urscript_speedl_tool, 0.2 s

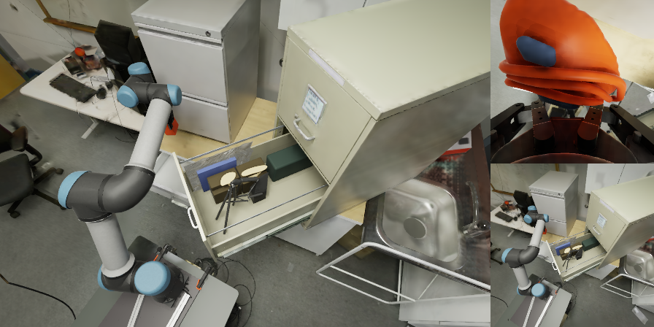R -398 840 771, 9 98 -15, 99 -10 -9, 53. Camera 1114, -1 83 55, 100 1 0

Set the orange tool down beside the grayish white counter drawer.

speedl(in_tool([0.145, -0.188, 0.144, 0.26, -0.21, 0.36]), a=5)
rq_move(217)
